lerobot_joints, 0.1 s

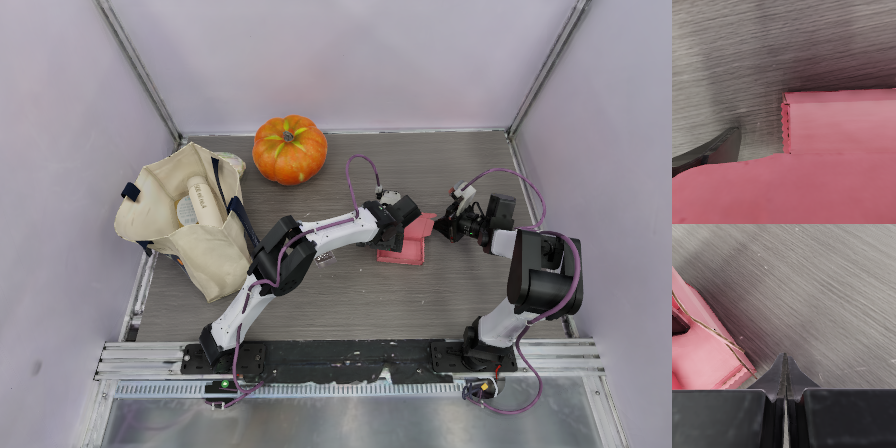R joints -12 93 35 15 -52 -27, 352 -255 56, 60 68 -42, 69 -71 -15, 0. L joints -56 134 108 -44 -21 -43, 310 -93 20, 46 -5 -88, -16 -99 -3, 70. Camera -168 12 962, 50 1 -87, -1 -100 -2
{"right_j1.pos": -12.2, "right_j2.pos": 93.2, "right_j3.pos": 35.1, "right_j4.pos": 14.7, "right_j5.pos": -52.1, "right_j6.pos": -27.4, "right_grip.pos": 0, "left_j1.pos": -56.0, "left_j2.pos": 134.2, "left_j3.pos": 107.6, "left_j4.pos": -44.5, "left_j5.pos": -21.3, "left_j6.pos": -43.3, "left_grip.pos": 80}

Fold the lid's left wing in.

{"right_j1.pos": -10.1, "right_j2.pos": 91.6, "right_j3.pos": 32.2, "right_j4.pos": 18.8, "right_j5.pos": -52.7, "right_j6.pos": -25.4, "right_grip.pos": 0, "left_j1.pos": -56.2, "left_j2.pos": 134.5, "left_j3.pos": 106.3, "left_j4.pos": -43.9, "left_j5.pos": -21.4, "left_j6.pos": -43.0, "left_grip.pos": 80}
